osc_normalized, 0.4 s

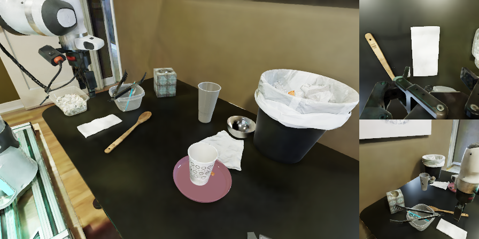R 288 232 158, 0 -1 -100, -6 100 -1, 89. Camera 120 -491 501, 56 61 -56, 76 -64 5

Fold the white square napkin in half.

[0.000, 0.001, -0.007, -0.001, 0.003, 0.001, -1.00]
